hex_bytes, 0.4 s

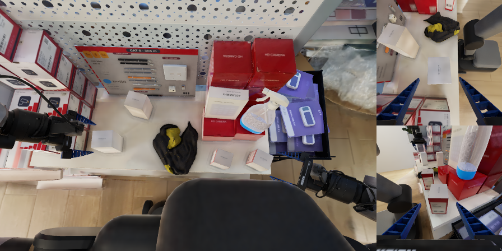R 332 748 60, -85 37 38, 41 0 91, 91. L -348 688 152, 58 82 3, 4 0 -100, 98. Camera 838, 0 96 28, 100 0 0

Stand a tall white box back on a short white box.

80080080080080080016780882E7B88708DA72605D
